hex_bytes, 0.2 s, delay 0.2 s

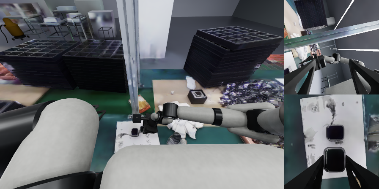R 11 575 270, -42 91 -1, 0 1 100, 43. L -222 431 312, 87 -27 41, -18 -95 -24, 70. Base. Camera 651, 0 72 70, 100 1 0

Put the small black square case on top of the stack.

9098028A180E8097F1FFF800800800800800800345800800800
